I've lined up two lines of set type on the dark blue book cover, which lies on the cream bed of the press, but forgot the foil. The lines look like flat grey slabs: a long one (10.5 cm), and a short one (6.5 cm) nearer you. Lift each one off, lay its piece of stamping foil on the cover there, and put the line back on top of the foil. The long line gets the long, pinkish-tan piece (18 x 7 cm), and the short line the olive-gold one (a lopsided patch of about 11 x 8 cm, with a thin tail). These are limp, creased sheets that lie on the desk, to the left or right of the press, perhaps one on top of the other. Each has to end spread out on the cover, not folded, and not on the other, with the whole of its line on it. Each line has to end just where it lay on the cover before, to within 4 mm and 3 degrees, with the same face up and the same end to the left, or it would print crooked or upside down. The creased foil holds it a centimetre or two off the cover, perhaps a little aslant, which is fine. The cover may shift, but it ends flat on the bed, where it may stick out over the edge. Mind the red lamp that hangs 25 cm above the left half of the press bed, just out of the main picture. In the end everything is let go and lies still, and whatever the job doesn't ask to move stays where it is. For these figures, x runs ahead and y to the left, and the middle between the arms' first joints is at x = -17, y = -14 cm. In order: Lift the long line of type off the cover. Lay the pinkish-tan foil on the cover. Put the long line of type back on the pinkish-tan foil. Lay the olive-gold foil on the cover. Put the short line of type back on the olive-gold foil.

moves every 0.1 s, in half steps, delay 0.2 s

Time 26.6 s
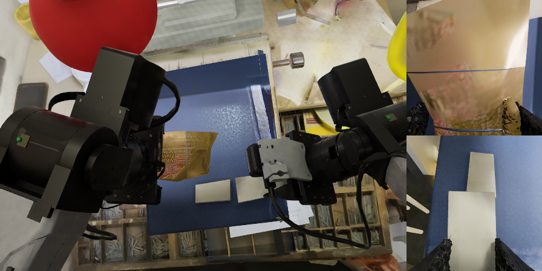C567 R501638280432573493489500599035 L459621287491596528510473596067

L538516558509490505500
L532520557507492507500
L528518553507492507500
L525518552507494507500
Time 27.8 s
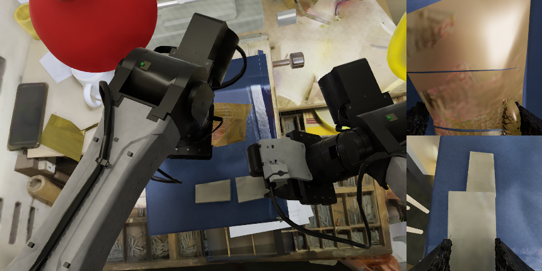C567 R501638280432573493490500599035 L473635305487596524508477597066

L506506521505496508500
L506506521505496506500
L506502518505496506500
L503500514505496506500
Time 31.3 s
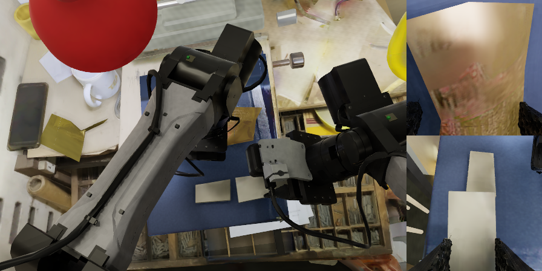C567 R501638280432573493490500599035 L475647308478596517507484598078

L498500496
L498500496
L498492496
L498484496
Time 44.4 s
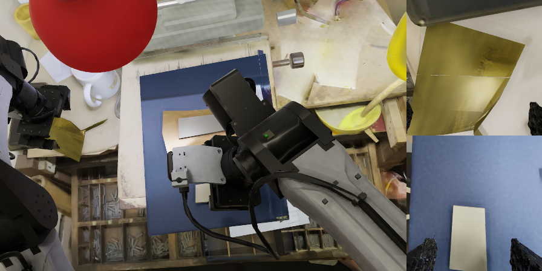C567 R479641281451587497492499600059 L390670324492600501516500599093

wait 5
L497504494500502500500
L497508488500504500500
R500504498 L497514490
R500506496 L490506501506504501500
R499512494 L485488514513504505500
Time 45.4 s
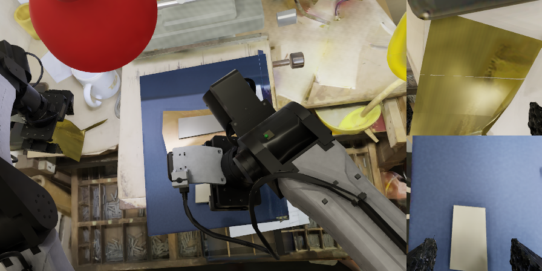C567 R479641281451587497492500600059 L391674321494600497516504599093

R499518494 L485480514513504505500
R498522496 L485480514513502505500
R496520498 L487482513510502503500
R494518503 L487490513510500503500
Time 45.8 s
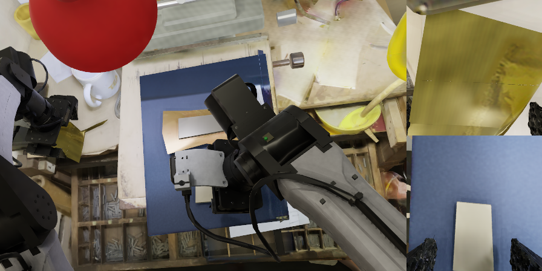C567 R480644280452588495492501600059 L392676321494600496517504598093

R492514503 L487496513510500503500
R492508505 L487504511510500503500
R494508503 L487510511508500503500
R496508500 L487512509508500503500
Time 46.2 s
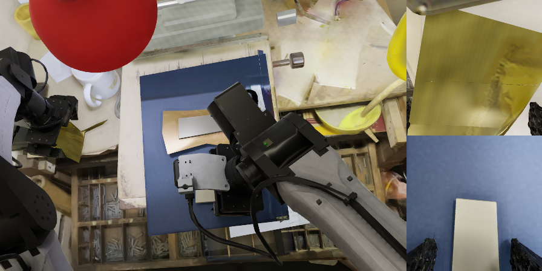C567 R480648280452587495492501600059 L392676321494600497517504598093

R498508498 L489514509506500501500
R498508498 L489514509506500501500
R498508498 L489514509
R498508498500500498495 L489512509506500501495
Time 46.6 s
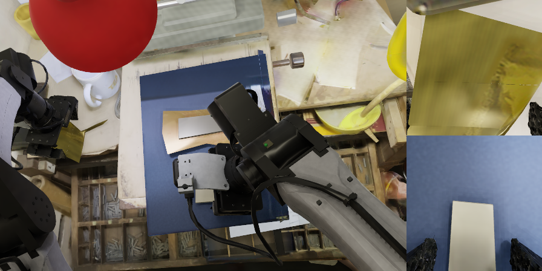C567 R479648280451587496492500600059 L392676321493600498517503598093

R498508498500500498495 L489512509506500501495
R498508498500500498492 L489512509504500502492
R500508498500500498492 L488512505504500502492
R500508498500500498492 L488512505502500502492
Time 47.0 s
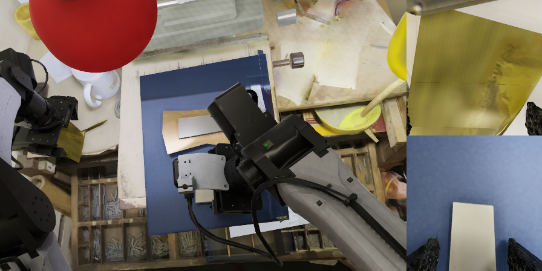C567 R479648280450587496492500600054 L392676321494600499518502598088

R502508498500500496492 L490510501502500502492
R502508500500500496492 L490510499500500500495
R504508500500500496492 L492510497500500500495
R504508500500500496492 L492510497500500500506
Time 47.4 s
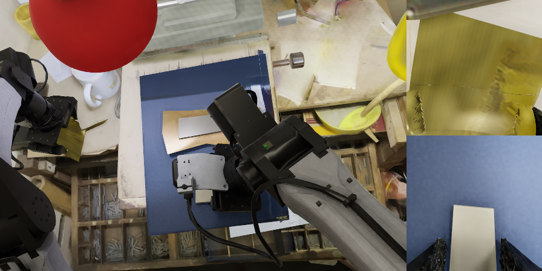C567 R479648280450586496492500600042 L391677322493600501518500598083

R504508502500500496492 L492510497
R504508502502500496492 L492510499
R504506502500500496492 L492510497
R504506502500500496495 L492510499
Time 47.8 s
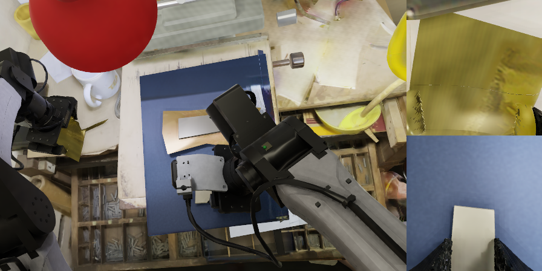C567 R478648279450586496492500600034 L391677322493600501518500598083

R504506502500500496495 L492510497
R504506502500500496506 L492510499
R504506502 L492510499
R504498502 L492506499
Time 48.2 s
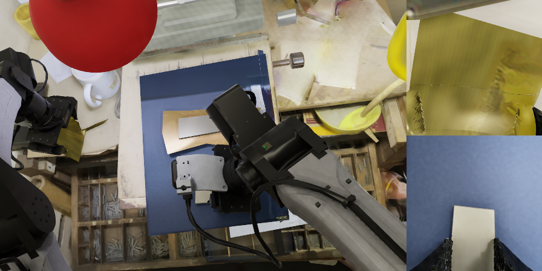C567 R478648279450586496492500600033 L391677322493600501518500598083

R504492502 L492502497
R504474502 L492492499
R502456504 L492482497
R502452504 L492472499
R500452500 L490462501
R498454496499500506500 L492456501
R495460494499500508500 L498458502
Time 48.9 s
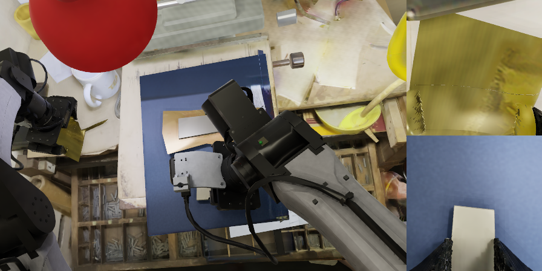C567 R479646281454589497493499600034 L391676322493600501518500598083

R493462495499500510500 L506458501
R492462497499498510500 L508454501
R492462497499498510500 L508450503
R492462497499498510500 L508452503
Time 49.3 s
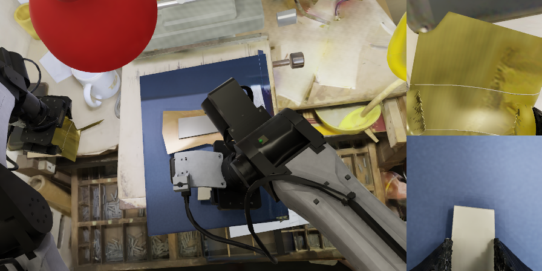C567 R480646280455589497493500600034 L389675322493600502517500599083

R492462497501498510500 L508456501
R492466497501500510500 L510458499
R493472495499500510500 L510460499
R493476495499500508500 L510464499
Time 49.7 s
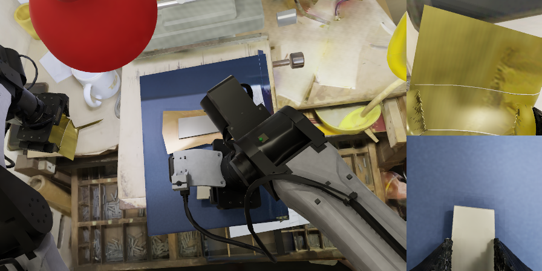C567 R480644281455589497493500600034 L389672322492600502517499599083

R496476496501498508500 L510468499
R496480498503500506500 L508468501
R500486498 L508468501
R500488500 L508474501
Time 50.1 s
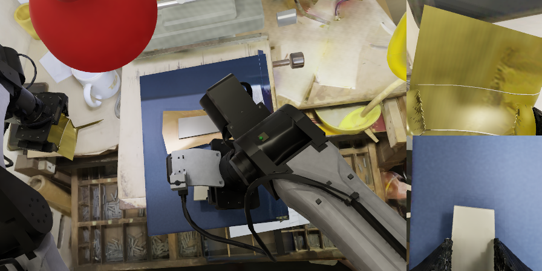C567 R479643280452588495492501600034 L389671322493600502517500599083

R500492500 L510486497
L508490497
R500504502 L502492500
R502504502 L500492504
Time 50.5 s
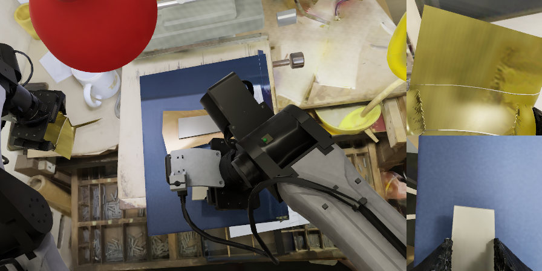C567 R478641280451587496492500600034 L389669322493600501517500599083

R502504502 L500494504
R500504500 L500494504
R500504500 L500494504
R502504500 L500494504
R502506500 L500494504
R502506500 L500494504
R502506498 L500494504
R502506498 L500496504
R502506500 L500496504
R502504500 L500496502
L500496502
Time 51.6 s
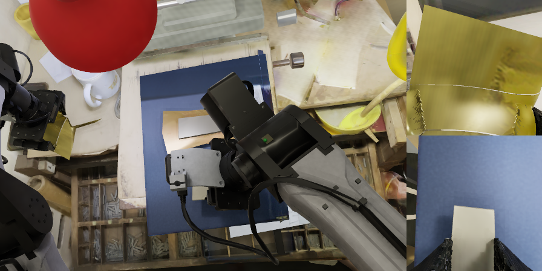C567 R479641279451587496492500600034 L389668322493600501517501599083

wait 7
R505498508 L502492500500502502500
R509494513500502500500 L504486498500506502500
R519482530500506500500 L505464491502514502500
R529470549500510502500 L507446485504522504500
R539462568502514502500 L511434473502530504500
R544468574500516502500 L516434460498536502500
R534490555496510500500 L516458462494532501500
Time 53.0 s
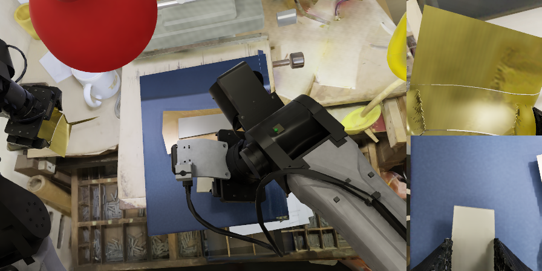C567 R482637284450587500497499600034 L389662322491599505523497597083

R536504553492510499500 L522472456490536499500
R538506556492510499500 L525480449488540499500
R532504553494508501500 L523488451488536497500
R536510561496508500500 L528478455490540499500
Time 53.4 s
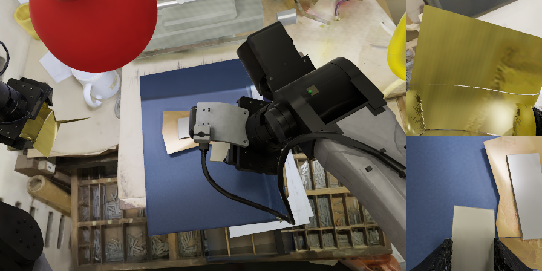C567 R488632294450586506507498600034 L390650319489599510539495592083

R539520562496508500500 L530472457492542499500
R530522557496506500500 L530482457492538497500
R530536555494506501500 L538478454492542497500
R523542552494504499500 L545478451492546497500
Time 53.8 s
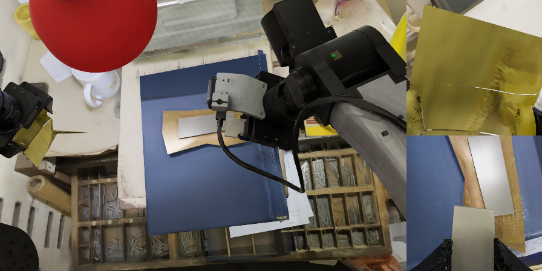C567 R495632303450586510515498599034 L393644313488599511555497583083

R516540543 L555478446492552497500
R510538535 L561476446492556497500
R504528522 L565478445491558495500
R500516516 L567484447491558495500
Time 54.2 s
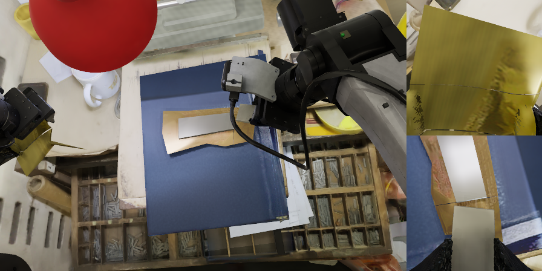C567 R499636310452587510520500598034 L398637307488599513572499570083

R499512512 L571492447491558495500
R499512512 L573496444491558493500
R499512512 L573500446491556493500
R499512512 L573500446491556495500
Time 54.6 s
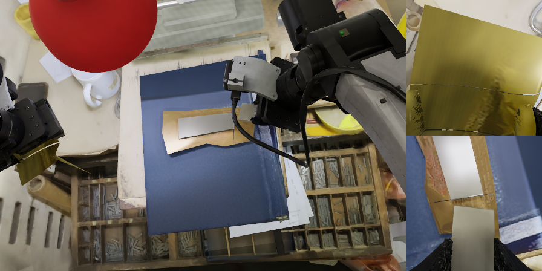C567 R500637311452587510520500598034 L407631300490598515588501547083

R499512510 L575506446491556495500
R498510504 L577508446489556495500
R498504498 L575510448489556493500
L575512448489556493500
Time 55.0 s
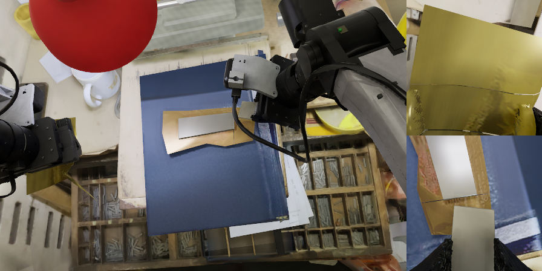C567 R500639313452587510519499598034 L417627292493598517598503521083

L573516448489556493500
L575518448489556493500
L574520452489554493500
L572522454489554493500
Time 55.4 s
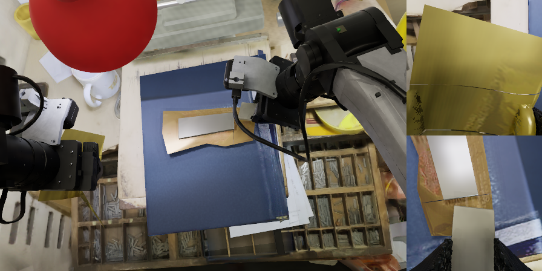C567 R500639312451587508518500598034 L428626286497598518600504493083

L568524457487554493500
L566524459487552495500
L567524463487552495500
L567526465487552495500
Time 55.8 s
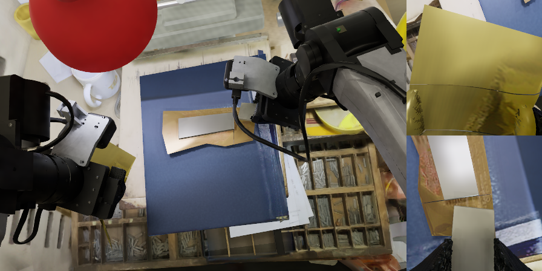C567 R500639312451587508518501598034 L438625280502599517594504466083

L563528469487550495500
L562528474487550495500
L562530478488550497500
L562530482486550497500
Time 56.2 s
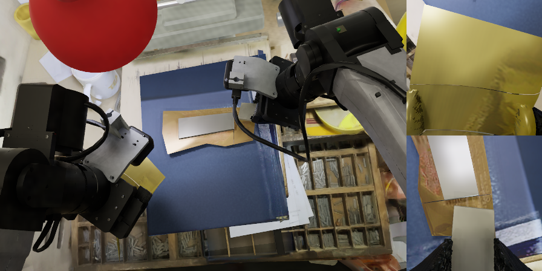C567 R500639312451587508518501598034 L448626277505599515582505443083

L563536488486550497500
L562540494486550499500
L564548501484550500500
L565552509484550502500
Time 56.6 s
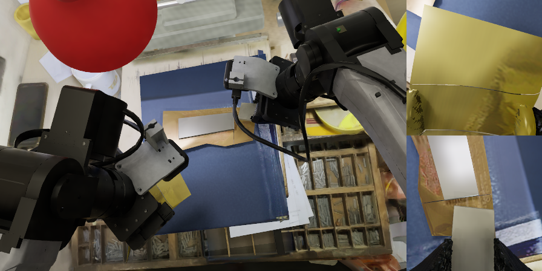C567 R500639312451587508518501598034 L456627275507599514567506426083

L549544511486536499500
L546540515490532499500
L542534520494528497500
L547534523494528497500
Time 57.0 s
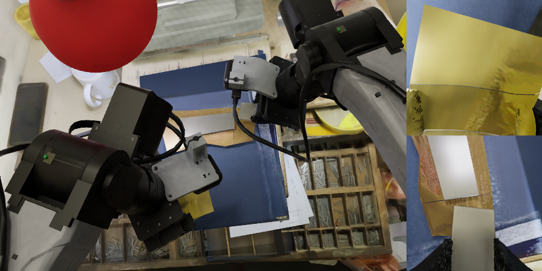C567 R500639312451587508518501598034 L464631274506600506545503411083

L538530522494522497500
L536528522496518496500
L532524521495516494500
L532526519496516496500
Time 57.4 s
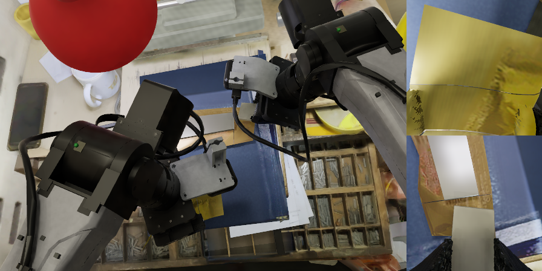C567 R500639312451587508518501598034 L469634276506600504533502406083

L532528519496514496500
L530526515496510496500
L528526515494510497500
L528526517494510497500
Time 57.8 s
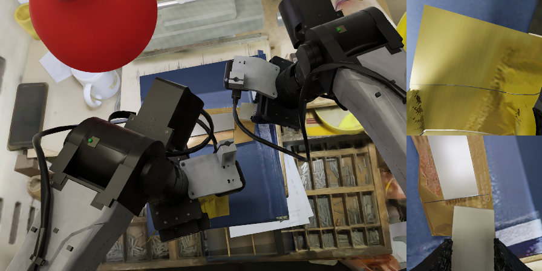C567 R500639312451587508518501598034 L471635277506600505527503404083

L524526516494508497500
L522524514494506497500
L517520512496504496500
L517520512494502497500
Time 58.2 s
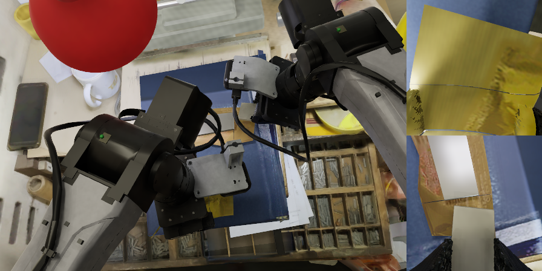C567 R500639312451587508518501598034 L473636277506600504523503403083

L517520510494502497500
L517520510494502497500
L515518507494502497500
L511510505
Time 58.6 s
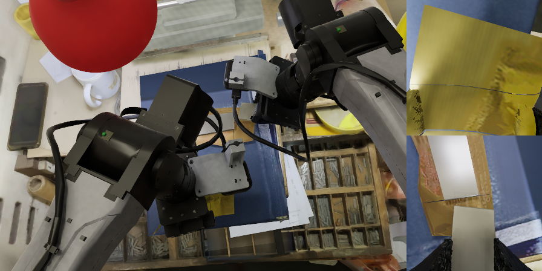C567 R500639312451587508518501598034 L473636278506600504522503403083

L506502503
L504498502
hold
hold
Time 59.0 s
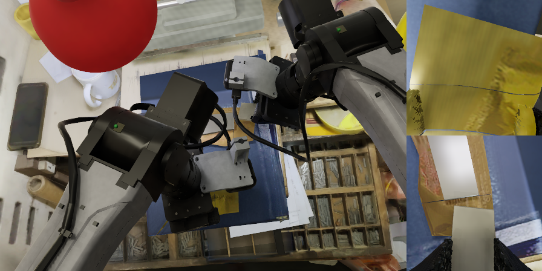C567 R500639312451587508518501598034 L475638279508600502521500402083

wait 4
L498508498
L498514500
L498530500
L496546500
L496558496
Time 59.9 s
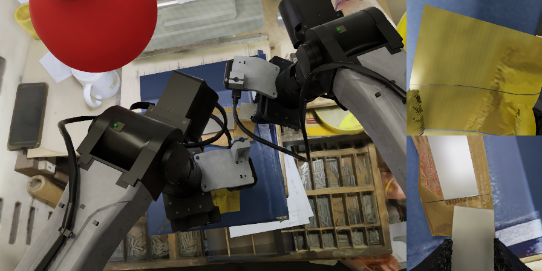C567 R500639312451587508518501598034 L475638279508600502521500402083

L493558495
L496548498
L496540498
L494528499
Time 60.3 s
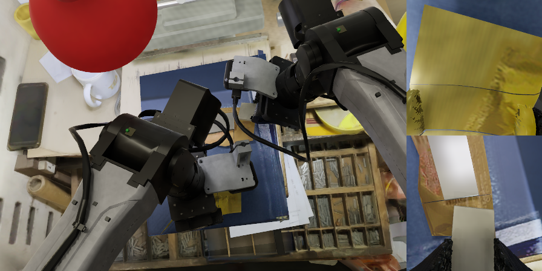C567 R500639312451587508518501598034 L476644280508600502521500402083

L493522495
L491518493
L491518489
L491518489496498502514
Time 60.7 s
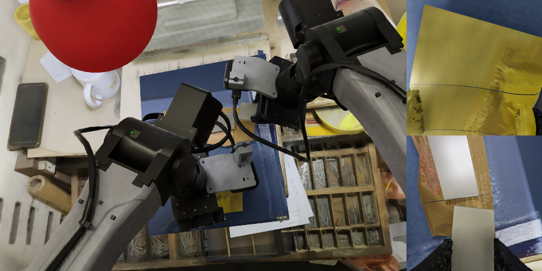C567 R500639312451587508518501598034 L476646281509600503521501402083

L491518489496498502511
L491514491496498502508
L494506497
hold
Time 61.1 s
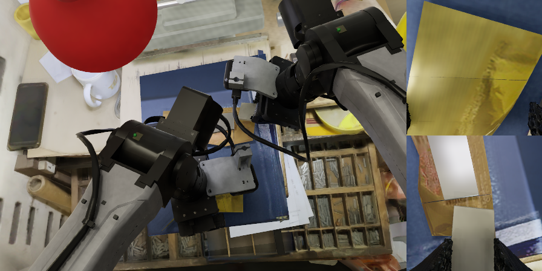C567 R500639312451587508518501598034 L476648279508600502521500402093

hold
hold
hold
L498490500
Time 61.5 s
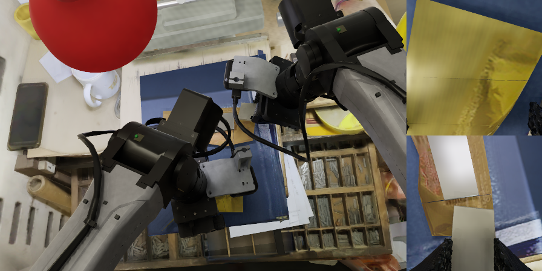C567 R500639312451587508518501598034 L475649279508600501521499402093

L500482500
L498462500502500500500
L498442498504500500500
L487418493506498495500
L476404484507494493500
R498492496 L451406471503490492500
R495486490 L432412463501486490500
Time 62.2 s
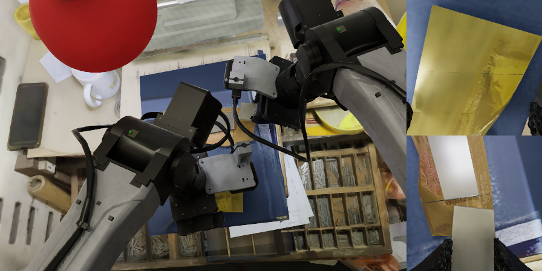C567 R500639312451587508518501598034 L475644280509600503521501402093

R495484490 L442434466497488492500
R489464473504498502500 L438452468497488494500
R482450460504496504500 L433464473497488494500
R482454458502496504500 L439470478497490494500
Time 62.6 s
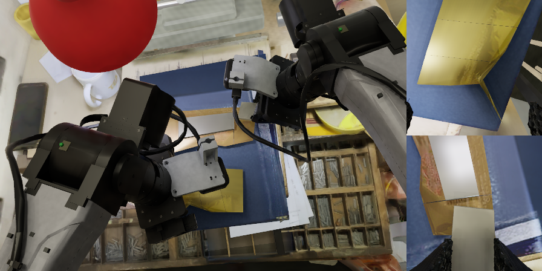C567 R500638312451587509518500598034 L466635277512599506530502405093

R472472445498492502500 L432480483498490496500
R465498435490490499500 L432492485496492498500
R465516433486490497500 L431498489496490500500
R461520434488488497500 L425502494494490503500
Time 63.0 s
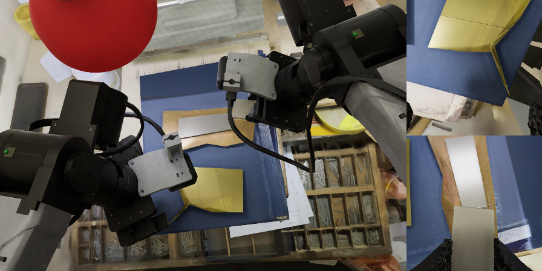C567 R497628307449585513515493599034 L455632277513599507538502407093

R461522434490488497500 L425504498494492503500
R463520435492488497500 L422506502494492503500
R457526436494488497500 L416510509492492505500
R455532436494486497500 L417512512492494505500
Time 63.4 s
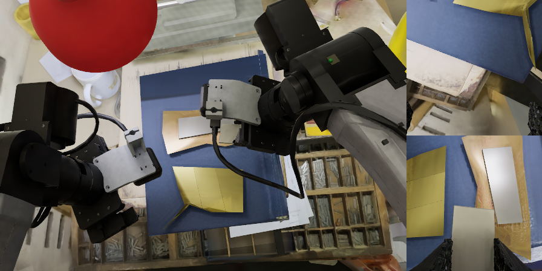C567 R491629297449586506507497600034 L443633279511599508546502411093

R461534450496488498500 L427506515494496505500
R462538460500490498500 L435498517499498506500
R467540469502492500500 L447494515501500508500
R469538473502492500500 L453492513501500508500
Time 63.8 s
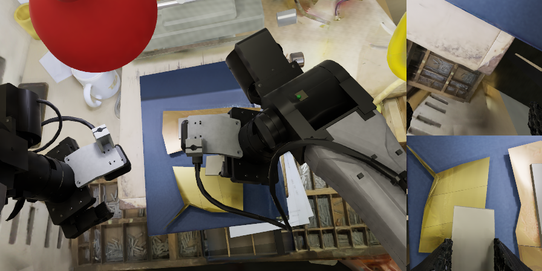C567 R485632286451587498499501600034 L431637280511599504552498414093

R472532481504494500500 L459492512501500508500
R479530492 L465492512503500506500
R483532496 L471492511503500506500
R488530499 L475490511503500506500
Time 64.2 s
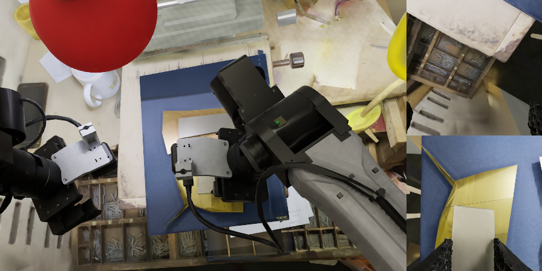C567 R481636281451587495494502600034 L426638281510599503553498415093

R488530501504500500500 L477490512503500506500
R488526501 L477490512503500506500
R490526503 L479490512503500506500
R492530503 L481490510503500506500
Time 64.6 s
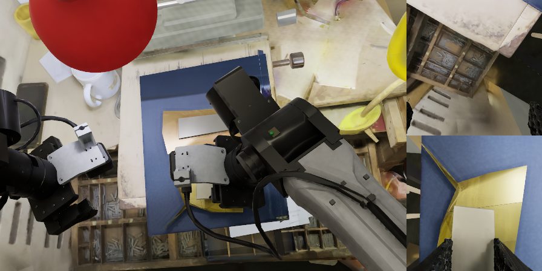C567 R480639280451587495493502600034 L424638281510599503553498415093

R494528503 L483488510503500506500
R494522503 L483488510503500506500
R494516503 L485488510503500506500
R494514503 L487492507
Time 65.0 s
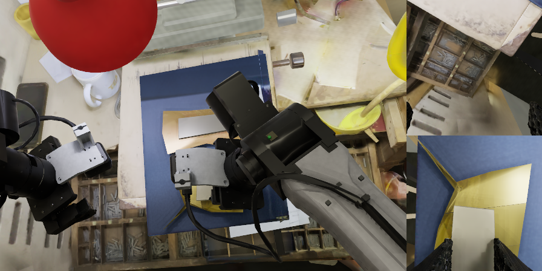C567 R480642280451587495493502600034 L423638281510599504553498415093

R494514501 L492496501
R496514500
R496512500
R496506502
